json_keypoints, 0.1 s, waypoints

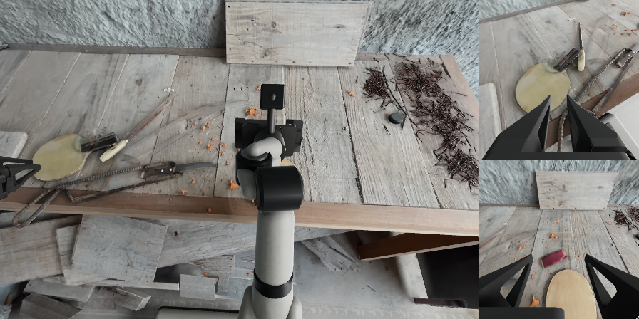R 670 -241 187, 87 0 -50, 0 -100 0, 89. L 585 348 95, 69 -34 -64, -45 -89 -1, 27. Base. Camera 334 -206 624, 48 4 -88, 5 -100 -2
{"right": {"points": [565.9, -241.4, 247.1, 670.0, -186.7, 187.5, 670.0, -295.9, 187.3]}, "left": {"points": [501.8, 388.4, 171.7, 574.6, 326.9, 95.1, 595.6, 368.9, 95.8]}, "base": [0.0, 0.0, 0.000]}

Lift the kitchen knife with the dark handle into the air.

{"right": {"points": [565.8, -241.7, 247.6, 669.9, -187.0, 188.1, 670.1, -296.1, 188.1]}, "left": {"points": [518.0, 361.7, 170.9, 580.3, 290.0, 93.6, 607.7, 329.9, 93.8]}}
